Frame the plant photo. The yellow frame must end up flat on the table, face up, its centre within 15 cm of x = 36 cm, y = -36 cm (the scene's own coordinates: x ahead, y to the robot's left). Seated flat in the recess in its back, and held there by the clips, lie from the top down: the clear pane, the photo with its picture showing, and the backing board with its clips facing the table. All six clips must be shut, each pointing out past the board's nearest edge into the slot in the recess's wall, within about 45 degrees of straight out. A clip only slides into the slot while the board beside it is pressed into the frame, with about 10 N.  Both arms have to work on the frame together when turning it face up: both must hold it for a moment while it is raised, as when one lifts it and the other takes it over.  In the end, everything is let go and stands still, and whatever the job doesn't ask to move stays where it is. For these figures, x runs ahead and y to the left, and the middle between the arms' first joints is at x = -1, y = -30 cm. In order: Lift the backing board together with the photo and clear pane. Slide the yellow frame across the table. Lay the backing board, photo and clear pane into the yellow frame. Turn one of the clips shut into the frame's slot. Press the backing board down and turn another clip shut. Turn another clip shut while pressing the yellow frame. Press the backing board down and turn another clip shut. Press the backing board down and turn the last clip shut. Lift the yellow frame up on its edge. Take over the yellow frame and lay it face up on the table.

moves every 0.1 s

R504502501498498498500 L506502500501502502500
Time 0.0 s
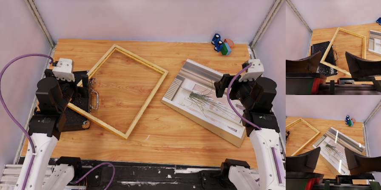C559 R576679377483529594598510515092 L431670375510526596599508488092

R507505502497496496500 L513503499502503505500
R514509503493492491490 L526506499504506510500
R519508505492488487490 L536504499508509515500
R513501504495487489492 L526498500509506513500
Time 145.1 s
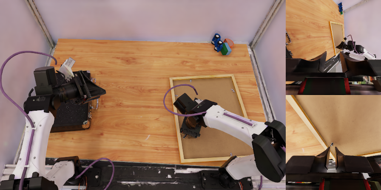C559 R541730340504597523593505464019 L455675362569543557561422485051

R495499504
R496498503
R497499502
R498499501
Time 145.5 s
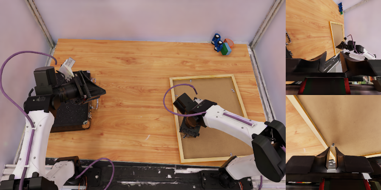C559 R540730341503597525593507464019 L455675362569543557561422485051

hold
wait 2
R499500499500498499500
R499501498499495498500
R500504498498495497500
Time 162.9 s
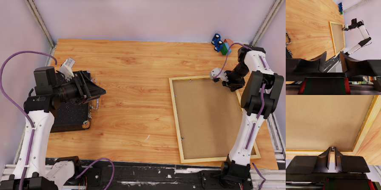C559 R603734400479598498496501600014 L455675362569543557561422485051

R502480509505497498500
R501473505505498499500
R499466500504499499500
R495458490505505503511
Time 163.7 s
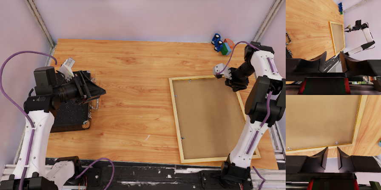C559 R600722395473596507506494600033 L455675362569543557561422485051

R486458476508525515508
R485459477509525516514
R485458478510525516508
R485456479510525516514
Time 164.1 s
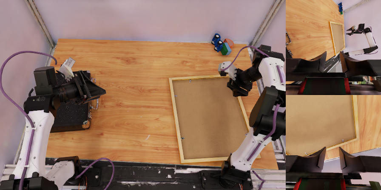C559 R596712385464591521532491594050 L455675362569543557561422485051

R484456481511525516508
R484458481510525516514
R484459480510525517508
R485459480510525517514
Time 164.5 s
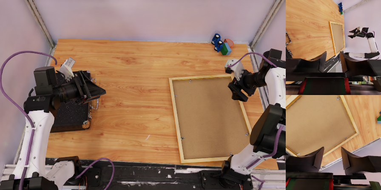C559 R593703378460584537555489583066 L455675362569543557561422485051

R485459480510525517509
R485459480510524517514
R485459480510524517508
R486460480509524517513
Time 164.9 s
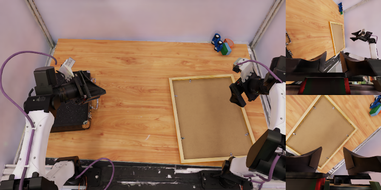C559 R589693370460575553574492567081 L455675362569543557561422485051

R486460480509524517508
R488466485508520515509
R490472489507516513500
R494482495505510509500
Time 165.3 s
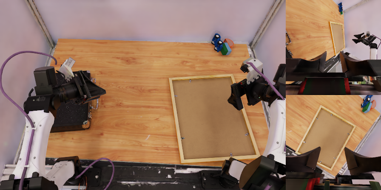C559 R586685365463567565585496552091 L455675362569543557561422485051

R497488500503506506500
R498491502503503503500
R498492503503502502500
R499492503504501501500
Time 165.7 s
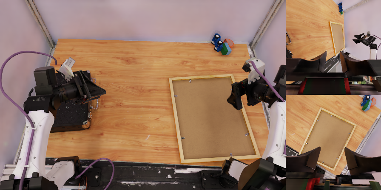C559 R585684364464566566588501548091 L455675362569543557561422485051

R499492503504500501500
R499492502504500500500
R499493501503500500500
R499495500
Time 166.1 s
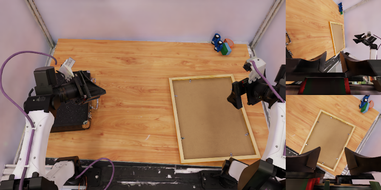C559 R585683365464564568588500547091 L455675362569543557561422485051

R500497500
hold
hold
hold
R494505501498501499500
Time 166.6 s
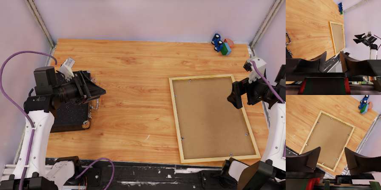C559 R585682365463563568588500547091 L455675362569543557561422485050

R487510502497503499500
R477519504494506498490
R469527504491509497490
R472527505491511496493
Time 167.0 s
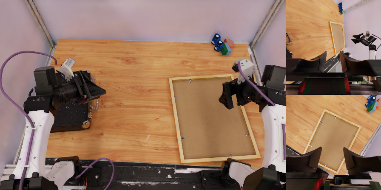C559 R575688365463567564588503548082 L455675362569543557561422485050

R475527507491514495492
R478527509492517494492
R478526510492516494494
R477528511492517494492
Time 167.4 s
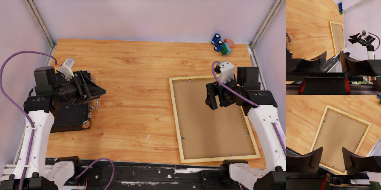C559 R564695366469573560591505542073 L455675362569543557561422485050

R477531512491518494493
R477531511491517494495
R476531510492517494492
R475530510492517494492
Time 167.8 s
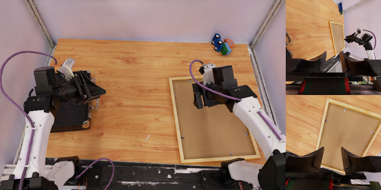C559 R554704368476581554594507533062 L455675362569543557561422485050

R475528510493516494494
R473527510493515494492
R472523513495515494492
R471517515497514494494
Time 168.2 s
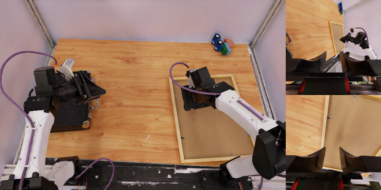C559 R544715368484588544597506523052 L455675362569543557561422485050

R471514516498514495492
R476513514498513495492
R480511513499512495494
R484509510499510495500
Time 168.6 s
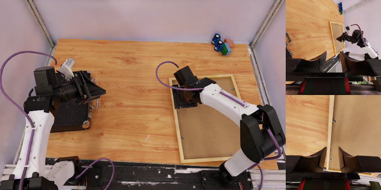C559 R535720370489591540599506514044 L455675362569543557561422485050

R488507508500508495500
R493505506500506495500
R496504505500505494500
R497504504500504494500
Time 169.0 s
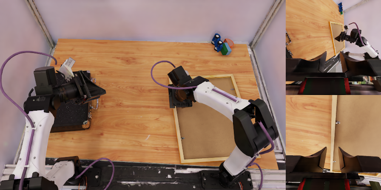C559 R531723372491592539599506509044 L455675362569543557561422485050

R496504504500504494500
R497505502499504493500
R497505502499503493500
R498504501499503493500
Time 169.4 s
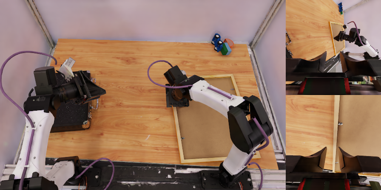C559 R529724373492592538600506507044 L455675362569543557561422485050

R501502500500502493500
R504501500501502493500
R505500501501502494500
R506500501501501494500
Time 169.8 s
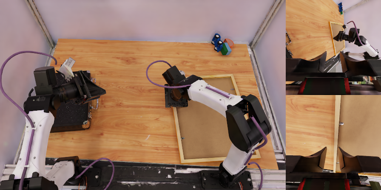C559 R528725373492592537600506506044 L455675362569543557561422485050

R506500501501501494500
R505500501501501494500
R504500500501500495500
R503500500500500497500
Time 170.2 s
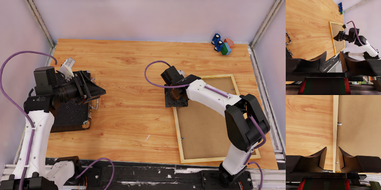C559 R529725373497592538600501505044 L455675362569543557561422485050

R502500500
hold
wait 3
R503512500
R506523500
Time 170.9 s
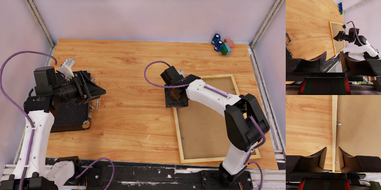C559 R529725373498592538600500505044 L455675362569543557561422485050

R506527500500500501494
R505529499500500500494
R502521501500499501490
R500515503501499502494
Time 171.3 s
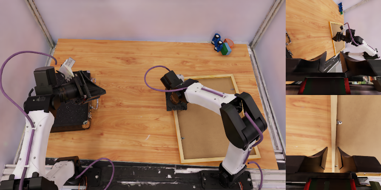C559 R530731372499593537600499505035 L455675362569543557561422485050

R501510502501499502493
R502509501
R503508499
R503508499
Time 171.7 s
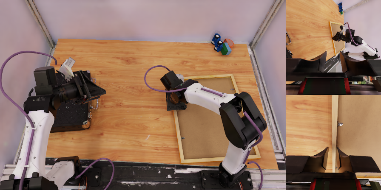C559 R529732373498592538600500505030 L455675362569543557561422485050

R504508498
R504508498
R503507498
R501503499
